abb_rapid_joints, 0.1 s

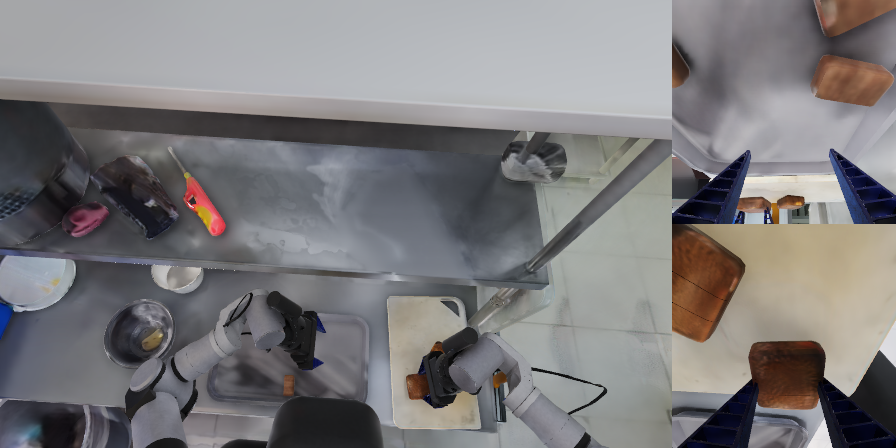R joints -24 -82 27 -125 -87 75 33, 253 -261 49, -3 16 -99, -98 -19 0, 55. L joints -45 35 -35 -108 66 87 -60, 335 7 45, 0 -41 -91, 100 0 0, 79. Camera 79 -28 1237, 47 2 -88, 6 -100 2
T_ROB_R: MoveAbsJ [-24.2,-82.4,27.0,-124.8,-86.8,75.1,32.7], vmax, fine, tool0;
T_ROB_R: g_MoveTo 54.6;
T_ROB_L: MoveAbsJ [-45.4,35.4,-34.8,-107.6,66.3,86.9,-59.6], vmax, fine, tool0;
T_ROB_L: g_MoveTo 79.4;

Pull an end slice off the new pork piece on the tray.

T_ROB_R: MoveAbsJ [-36.5,-70.4,33.0,-124.1,-81.4,82.8,45.6], vmax, fine, tool0;
T_ROB_R: g_MoveTo 51.4;
T_ROB_L: g_MoveTo 80.6;
